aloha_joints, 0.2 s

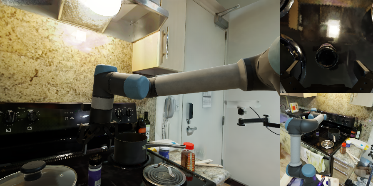R joints -154 -67 75 -105 -93 20, 568 406 198, 14 1 -99, 9 -100 0, 85. Camera 61 598 400, 80 -59 2, -59 -80 4
[-2.696, -1.165, 1.303, -1.841, -1.621, 0.356, 1.00]

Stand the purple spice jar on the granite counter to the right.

[-2.694, -1.160, 1.302, -1.842, -1.624, 0.355, 1.00]
